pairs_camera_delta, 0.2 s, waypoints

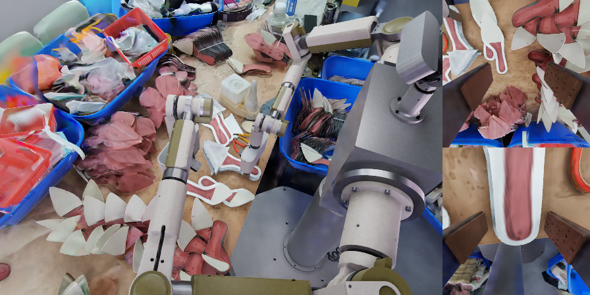R 119 87 1217, -1 58 82, 50 -71 50, 73. L -108 82 916, 0 58 82, -45 73 -51, 69. Camera 1073, 0 -58 -81

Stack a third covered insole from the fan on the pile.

R: position x=-2 y=-8 z=-8 grip=+1 | L: position x=+0 y=+0 z=+0 grip=-1
